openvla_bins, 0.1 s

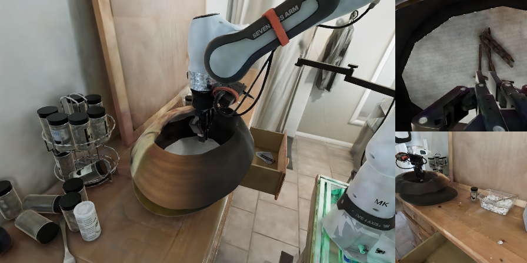R 18 18 710, 0 86 51, -48 45 -75, 12. Camera 789, 6 -85 -53

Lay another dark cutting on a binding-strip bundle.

128 128 128 128 128 128 35
